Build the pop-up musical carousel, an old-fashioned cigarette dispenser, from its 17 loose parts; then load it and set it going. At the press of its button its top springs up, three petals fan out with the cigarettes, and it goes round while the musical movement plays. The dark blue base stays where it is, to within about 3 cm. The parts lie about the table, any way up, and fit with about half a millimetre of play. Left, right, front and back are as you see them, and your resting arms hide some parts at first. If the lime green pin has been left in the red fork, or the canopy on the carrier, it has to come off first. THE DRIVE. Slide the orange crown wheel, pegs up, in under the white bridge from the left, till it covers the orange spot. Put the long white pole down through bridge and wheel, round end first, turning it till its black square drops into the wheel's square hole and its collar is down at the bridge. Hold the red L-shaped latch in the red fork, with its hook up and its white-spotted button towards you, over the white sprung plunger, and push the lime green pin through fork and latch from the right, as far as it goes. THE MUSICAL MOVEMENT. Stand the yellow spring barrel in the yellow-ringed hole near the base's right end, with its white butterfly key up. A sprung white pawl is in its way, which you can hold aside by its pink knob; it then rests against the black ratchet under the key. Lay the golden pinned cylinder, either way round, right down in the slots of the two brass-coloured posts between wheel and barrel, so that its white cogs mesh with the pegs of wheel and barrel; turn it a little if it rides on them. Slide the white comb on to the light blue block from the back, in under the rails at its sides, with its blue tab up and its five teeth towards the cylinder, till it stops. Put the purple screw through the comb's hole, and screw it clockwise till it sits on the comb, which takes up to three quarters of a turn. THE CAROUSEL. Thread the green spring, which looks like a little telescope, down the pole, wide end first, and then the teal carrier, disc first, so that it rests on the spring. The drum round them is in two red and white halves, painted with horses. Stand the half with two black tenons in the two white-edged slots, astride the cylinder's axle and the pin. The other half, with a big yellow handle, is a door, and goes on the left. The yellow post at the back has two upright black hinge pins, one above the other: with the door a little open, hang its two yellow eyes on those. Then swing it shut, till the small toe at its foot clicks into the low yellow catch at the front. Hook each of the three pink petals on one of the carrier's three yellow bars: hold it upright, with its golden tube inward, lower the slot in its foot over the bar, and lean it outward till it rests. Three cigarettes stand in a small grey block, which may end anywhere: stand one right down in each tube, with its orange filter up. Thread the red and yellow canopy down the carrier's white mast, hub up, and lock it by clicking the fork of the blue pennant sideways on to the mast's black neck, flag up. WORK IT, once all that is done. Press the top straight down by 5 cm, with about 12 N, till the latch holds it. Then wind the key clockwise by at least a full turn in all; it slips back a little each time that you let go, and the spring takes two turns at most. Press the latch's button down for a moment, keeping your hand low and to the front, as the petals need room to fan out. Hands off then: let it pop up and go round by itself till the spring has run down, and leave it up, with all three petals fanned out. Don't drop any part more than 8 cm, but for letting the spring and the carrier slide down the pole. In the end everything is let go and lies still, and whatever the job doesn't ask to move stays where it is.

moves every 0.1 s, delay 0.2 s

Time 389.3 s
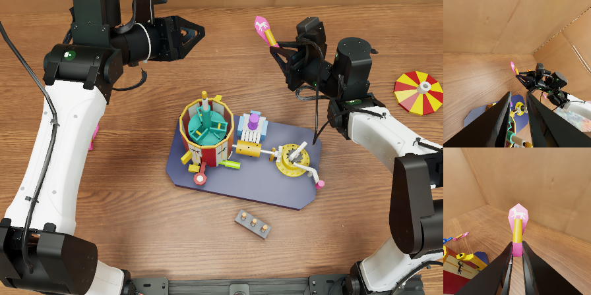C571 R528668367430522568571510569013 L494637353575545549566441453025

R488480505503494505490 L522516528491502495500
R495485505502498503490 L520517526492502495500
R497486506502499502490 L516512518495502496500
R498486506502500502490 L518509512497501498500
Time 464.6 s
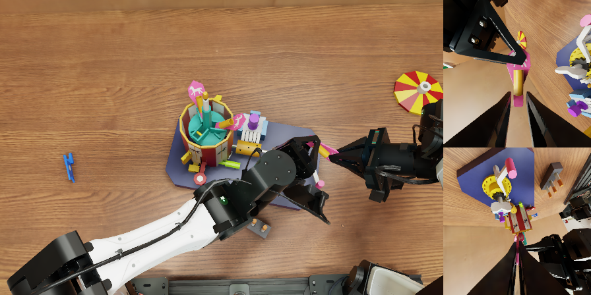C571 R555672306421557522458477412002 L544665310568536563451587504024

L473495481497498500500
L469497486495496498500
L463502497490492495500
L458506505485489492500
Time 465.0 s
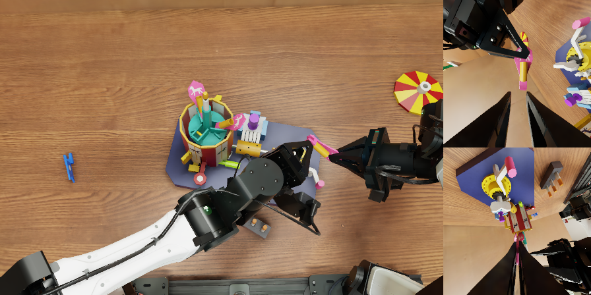C571 R555671306421557522459477412002 L537659305569535563453588503024

R490500501505496496498 L456510509482487489500
R480499502509491493498 L457510508482487487500
R472496501512488491498 L460511504481488486500
R471495500512489490498 L461513503480488486500
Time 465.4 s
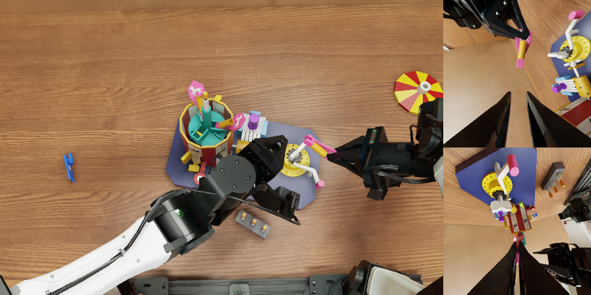C571 R552672307421558521464483408002 L524658308564536568463592486024

R473496500512489489498 L463513501481488485500
R474497500512490489498 L464513500481489484500
R476497503513490488498 L465515498481489484500
R477495504513490488498 L466515497481489484500
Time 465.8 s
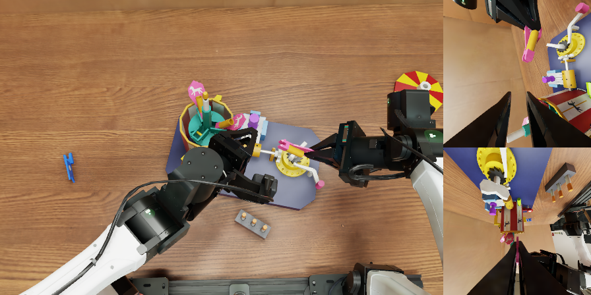C571 R541670307424562517480503402002 L512658310559538571480592467024

R479494505515489488498 L468516494481489484500
R480490509517489489498 L469517494481489483500
R480486512520488489498 L470517493482488483500
R480485514521487490498 L471518492482488483500
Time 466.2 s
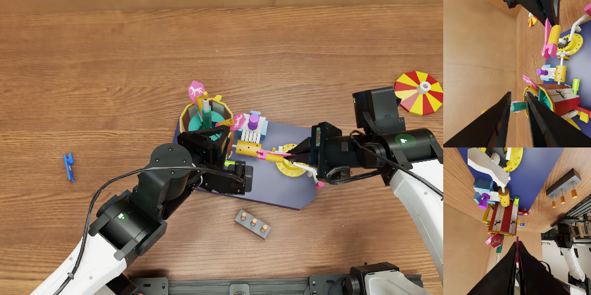C571 R531671306428569513497515401002 L501659311555540573501588452024

R480486515522487489498 L472519491482488483500
R480487515522487489498 L472519490482488482500
R480487515522486489498 L474520489482488482500
R481486516522486490498 L475519488483489482500
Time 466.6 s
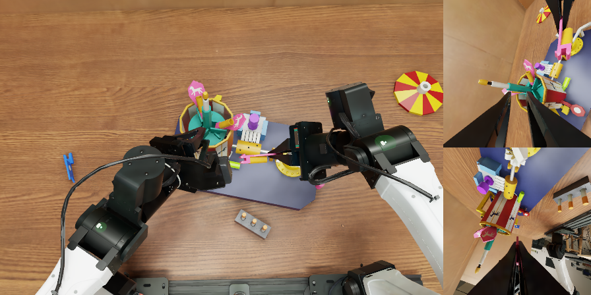C571 R523669307433573514515532406002 L491660310551541576523578442024

R481486517523486490498 L477520488483489482500
R482485516523486491498 L478520487483489481500
R482484516523485491498 L480520487484488481500
R482484516523485491498 L481520486484488481500
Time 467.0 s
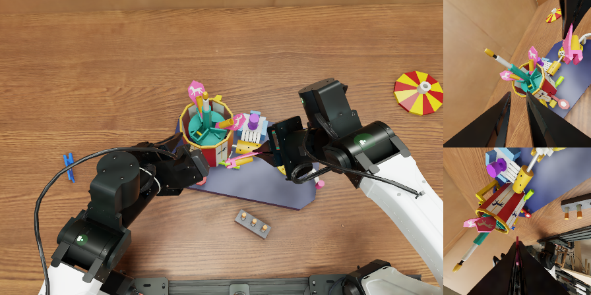C571 R516668308437576516534545418002 L482662308547543577545564437024

R481484517524485491498 L482521486484488481500
R481484516524485491498 L482522486484488480500
R482484516524485491498 L483522486485488480500
R483483517525485492498 L485522485485488480500
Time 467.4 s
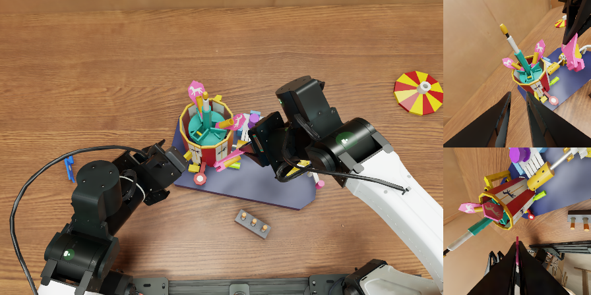C571 R510667309440578518552555435002 L475664305543544579565546439024

R483483517525485492498 L492518488488493485500
R483482516524485492498 L498517492491497490500
R483482516524485492498 L501516495493500495500
R483482516525485492498 L501516495494501497500
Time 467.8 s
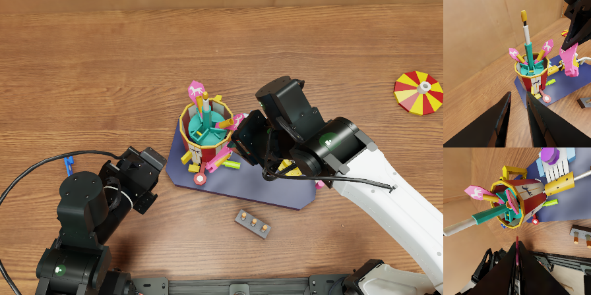C571 R504666310443579523567561457002 L471665302541543580577530444024

R483482516525485492498 L501515495495500498500
R483482516525486492498 L501516495495500499500
R483481516525486493498 L500512496496500499500
R483481516525486493498 L501506498
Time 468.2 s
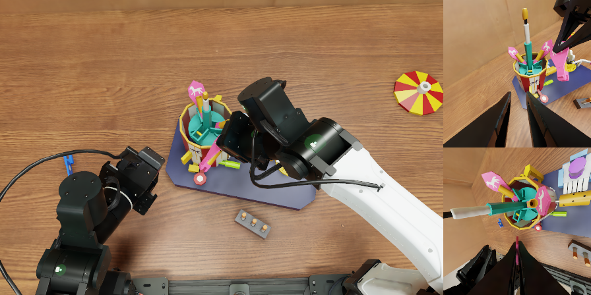C571 R499664311445578529577561482002 L471667302542545579578527443024

R483480515525486493498 L501502499
R483480515525486493498
R484480515525486493498
R485480515525486493498
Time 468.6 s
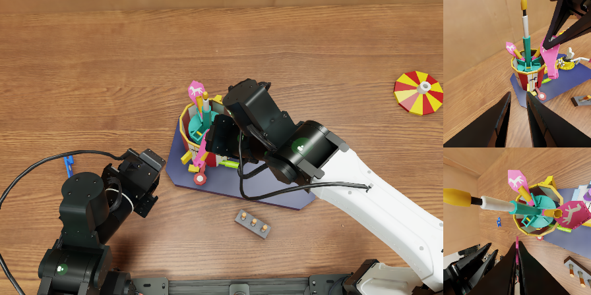C571 R494663313444575535582557507002 L471668301543546578578525442024

R485480515526486493498
R485479515526486493498
R487480514526486493498
R488482513525487493498
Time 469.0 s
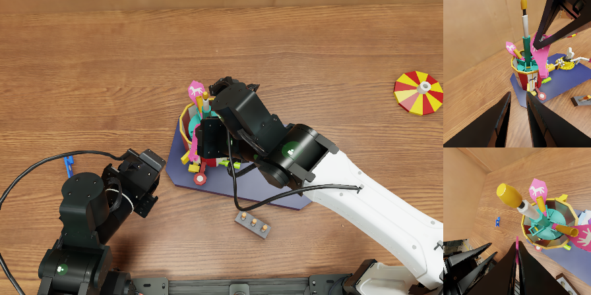C571 R489661315443571542582547532002 L471668301543546578578525442024

R490483513525487493498
R493486511525487492498
R498490511524488491498
R503494510523488490498
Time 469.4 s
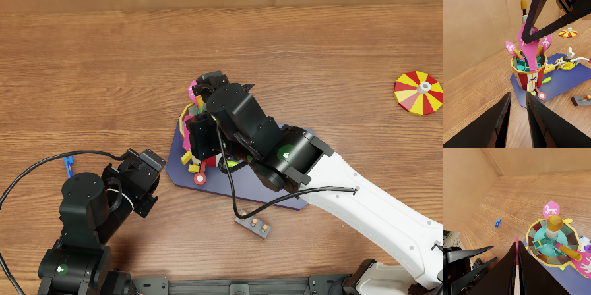C571 R486656318439562549577533554002 L471668301543546578578525442024

R507495509524489491498
R509491509525489492498
R511493507522490493498
R512493508520492495498
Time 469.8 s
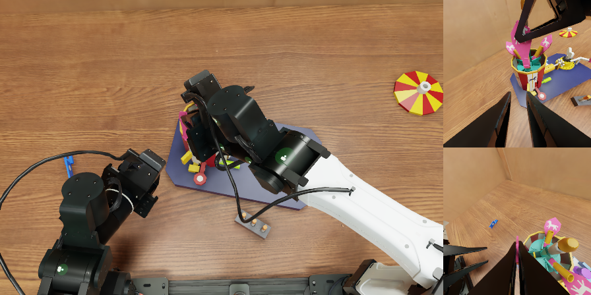C571 R485658319436557552570514571002 L471668301543546578578525442024

R510493506514495497498
R508495504509498498498
R505494503506499501498
R505495503504501502498
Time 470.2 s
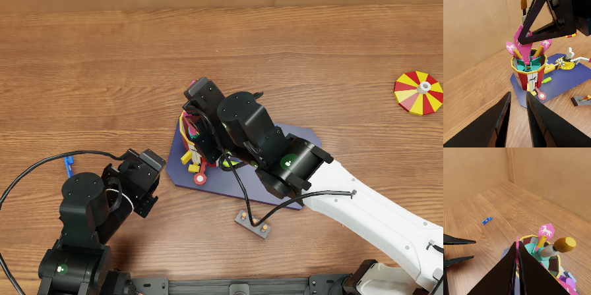C571 R487660320435553555564499577002 L471669301543546578578525442024

R505496503503501502498
R505496503503501502498
R505494503503501502498
R505492503502502502498
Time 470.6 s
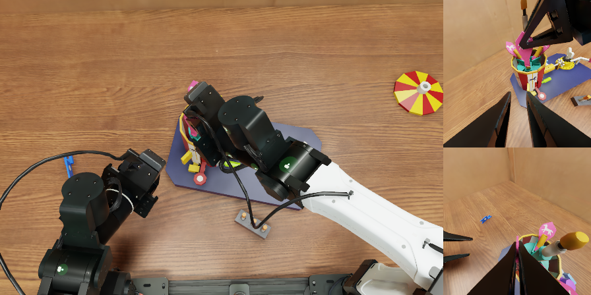C571 R487662320435552555564498577002 L471669301543546578578525442024

R504489504502502502498
R504488504502502503498
R504488504502502503498
R504488504502502503498
R503489504502502502498
R502491503
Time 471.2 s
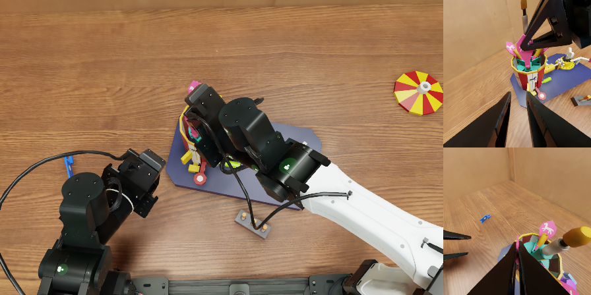C571 R487662320435552556564498577002 L471669301543546578578525442024

R501494502
R501495502
R500496502
R500496501
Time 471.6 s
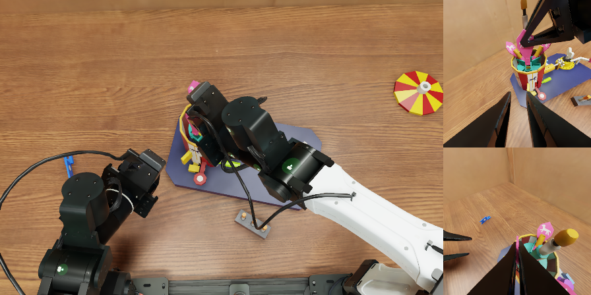C571 R488661320435551556564498577002 L471669301543546578578525442024

R499497501
R499497501
R500497501
R499497501
R499497501
R499497501
R499497501
R499497501
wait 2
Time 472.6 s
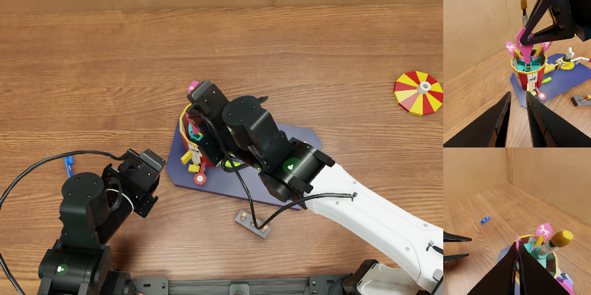C571 R488660321435550557565497576002 L471669301543546578578525442024

hold
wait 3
R502505500501499501498
R503508500
R505512500
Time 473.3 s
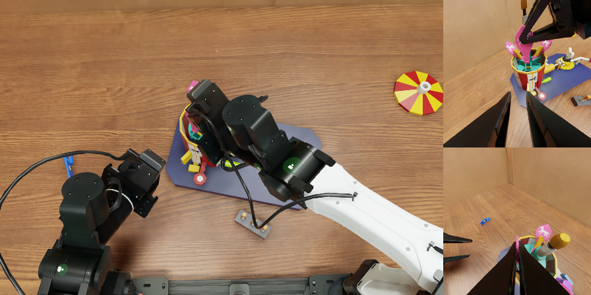C571 R487659321434549557565497576002 L471669301543546578578525442024

R506519497
R506522495
R504523495
R504524495
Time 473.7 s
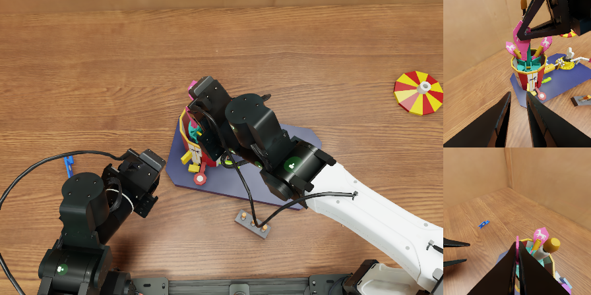C571 R488659322434546559566497576002 L471669301543546578578525442024

R504522495498499498498
R504521495498499497498
R504519495498499497498
R504518495498498497498
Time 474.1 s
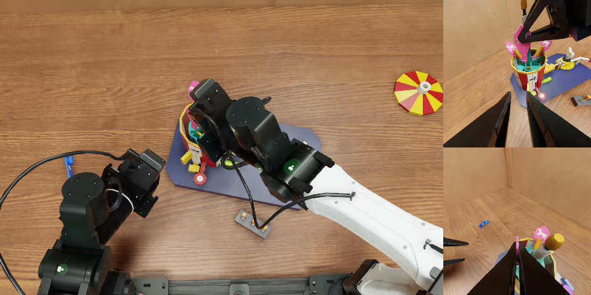C571 R488660322434546559566497575002 L471669301543546578578525442024

R503518495498498497498
R504518495498498497498
R503514496498499498498
R501508497
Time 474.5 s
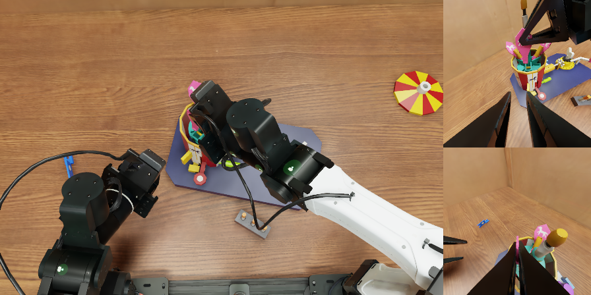C571 R488663322434547559566497576002 L471669301543546578578525442024

R500503498
hold
hold
hold
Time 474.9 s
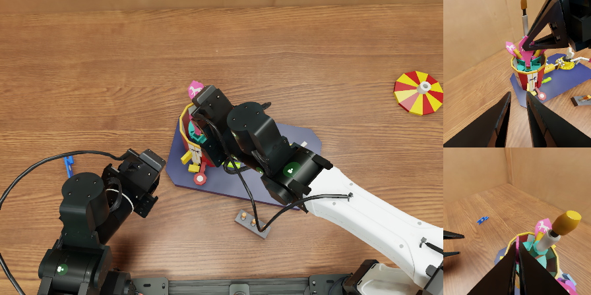C571 R489665321435549558565498576002 L471669301543546578578525442024

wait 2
R499500499
R499502498
R499503498
R499504498
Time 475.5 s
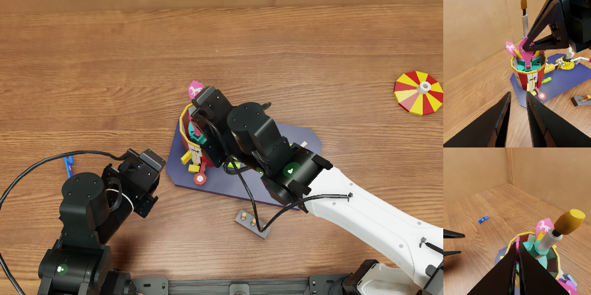C571 R489665321434548558565498576002 L471669301543546578578525442024

R500504498
R501506498
R501508498
R500508498
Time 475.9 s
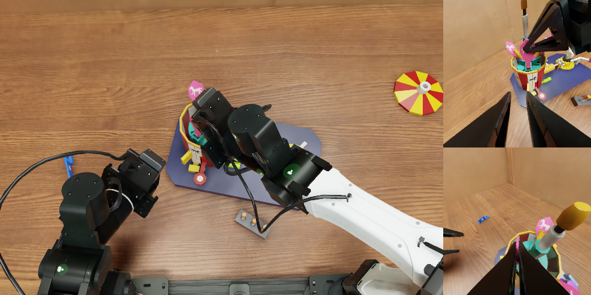C571 R489666321434548558565498576002 L471669301543546578578525442024

R499509498
R499510499
R499509499
R499508499
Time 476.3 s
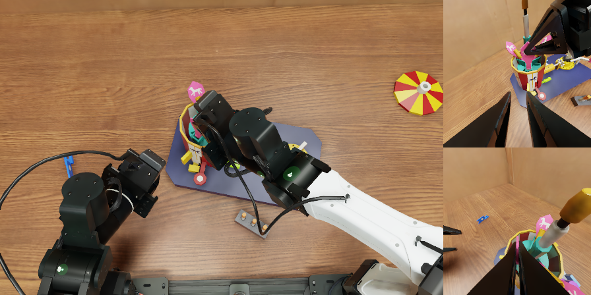C571 R489668321434547558565497576002 L471669301543546578578525442024

R499508499
R500508500
R500508500
R500507500
R500507500
R500507500
R500507500
R500506500
R500505499
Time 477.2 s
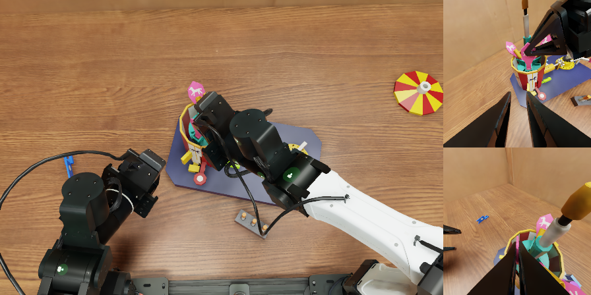C571 R489668321434547558565497576002 L471669301543546578578525442024

R500503499
R500503499
R500503499
R500503499
R500503499
R500503500
R500503500
R500503500
R500503500
R500502500
R500502500
R500502500
R501502500
R501502500
R499501498504500497498
R496500496507499494498
R495500495511499492498
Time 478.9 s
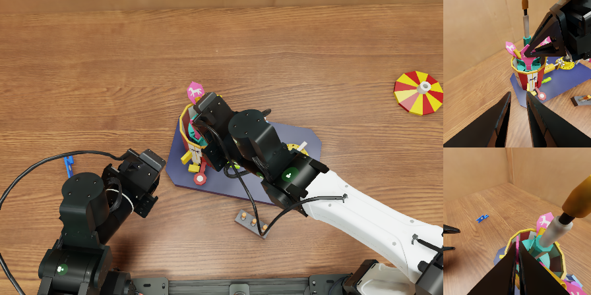C571 R489669320434547558565497576002 L471669301543546578578525442024

R494498494512498492498
R494500493515498489498
R494501492517499487498
R496500494514499489498
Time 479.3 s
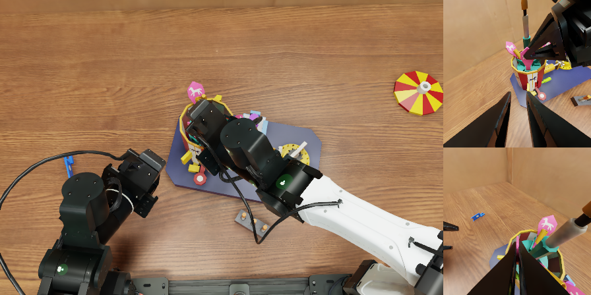C571 R487669319438546564564483575002 L471669301543546578578525442024

R496501495513499490498
R496501494513499490498
R496502494513499490498
R496502494514500489498
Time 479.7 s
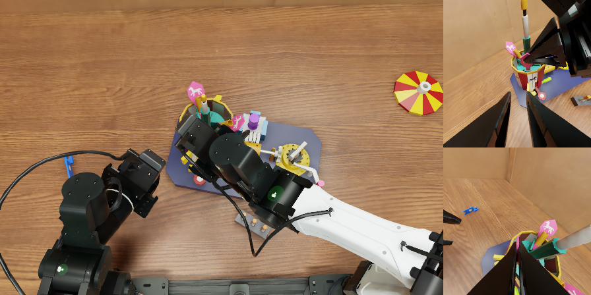C571 R486670317443543570561465571002 L471669301543546578578525442024

R498501496510499492498
R499500498506499495498
R500499499502499498498
R499498499
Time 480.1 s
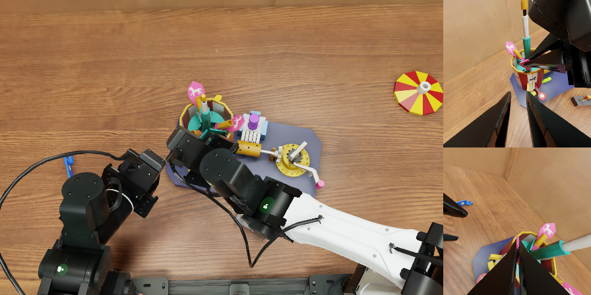C571 R485671316447540575557452566002 L471669301543546578578525442024

R499498499
R499498499
R499498499
R499498499
R499498499
R500498499
R500498500
hold
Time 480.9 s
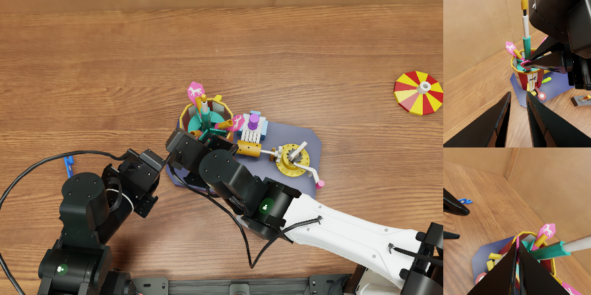C571 R485671316447540575556451566002 L471669301543546578578525442025

hold
hold
R500498500
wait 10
R500498500500500500514
R500498500500500500512
R499497501501500501508
R498493501502500503500
R498493501502500503500
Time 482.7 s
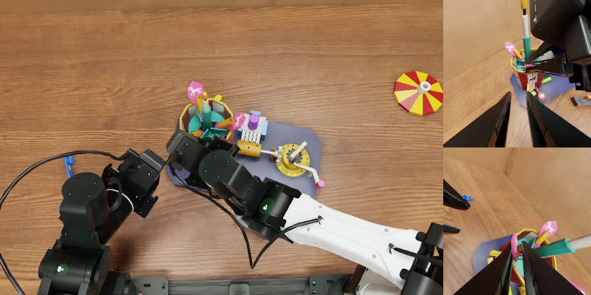C571 R485673315448542574555450567014 L471669301543546578578525442024

R499496501
R503494496
R506492491
R509489487
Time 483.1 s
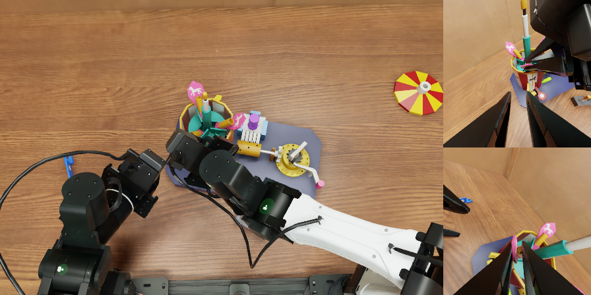C571 R485672315447541575556451566014 L471669301543546578578525442024

R510485485
R511485485
R512487486
R514488490500502501500
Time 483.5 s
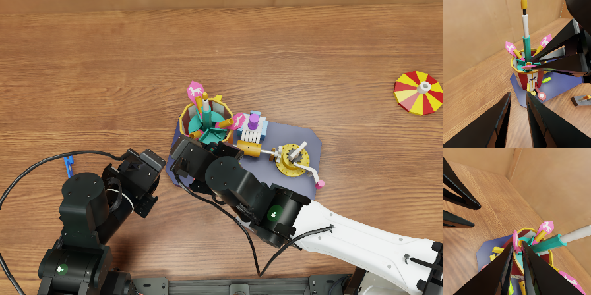C571 R488670311446541573554451568014 L471669301543546578578525442025

R516489493499503501500
R519490498498503503500 L509506497499505501500
R522490502497502504500 L518512495497510501500
R530491505495501505500 L525518492495514501500
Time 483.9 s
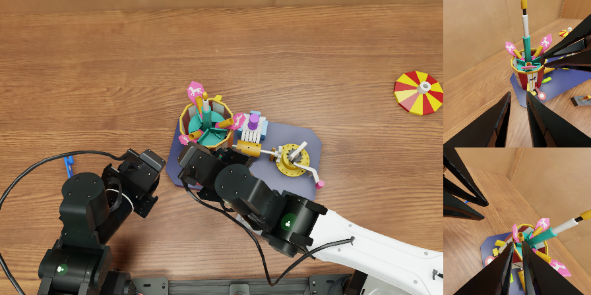C571 R492667307446542573554451568014 L471669301543546578578525442025

R537490507493501506500 L528521490494516501500
R538490505493499507500 L529520489494517501500
R536489500492498509500 L530519487494518501507
R536492496492497509500 L530519485494519500507
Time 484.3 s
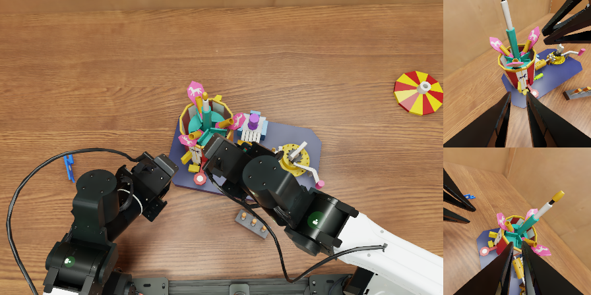C571 R504664310447543573559456568014 L478675299551552568569523431025

R534493493492496509500 L530518483495518500500
R533493488492495510500 L529518481495518500506
R532493483492495511500 L529518479495519500506
R531493481492495512500 L527518479494518499500
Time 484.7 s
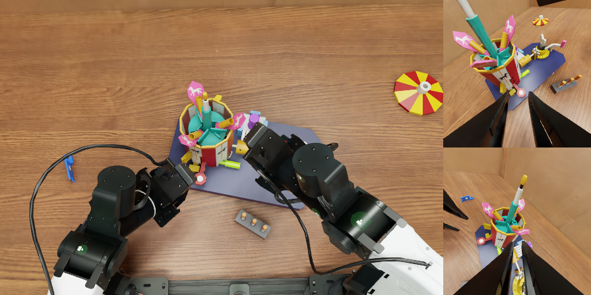C571 R519662310445545570563467570014 L486681294561557555556519419034

R528493476493494513500 L527518477494518499506
R525494471494494514500 L526518475494519499506
R522495468494493515500 L525517474494519499500
R518494465495493516500 L523517474494518499500
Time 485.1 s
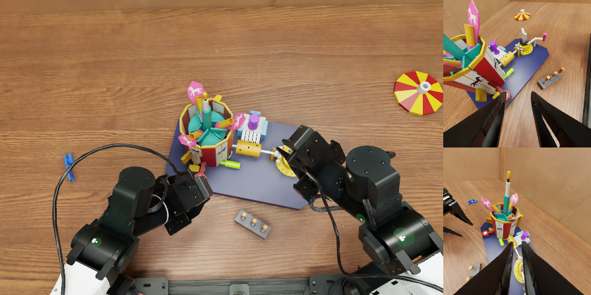C571 R532660304440543568566479572014 L493687288568561540541514410042

R512494464496493516500 L521514475495516499500
R506495466497493515500 L518513477495514499500
R503494471498493513500 L515509481497512499500
R500498482497494509500 L515509487497508498500
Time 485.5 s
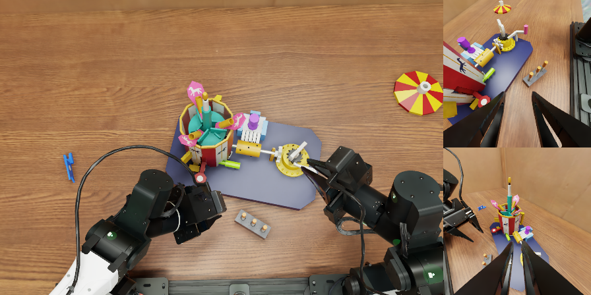C571 R540657294434534567568489573014 L499693282572565525527508404042

R496498489498494506500 L515509492498506498500
R495499493498495504500 L513510494498504499500
R497501496498497502500 L510510495497502499500
R499501498 L508509497497501499500
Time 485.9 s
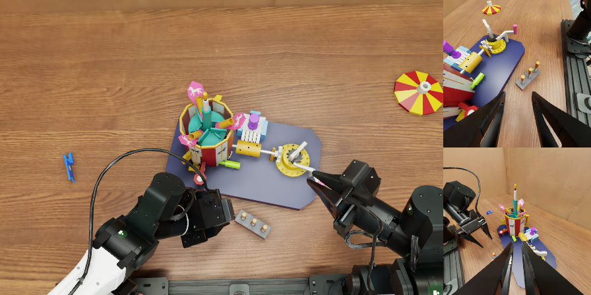C571 R540657290429530564565495576014 L503695280574564520520508402042

R500501499 L507509498
R500501499 L507509497
L507508497
L505507498
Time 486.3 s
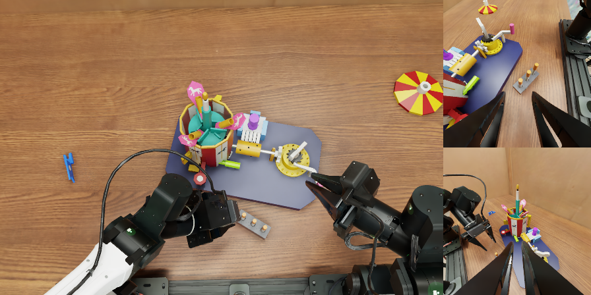C571 R540657289428530562564496576014 L506698280575564519519507402042

L502505498
L501503498
L501502498
L501502498
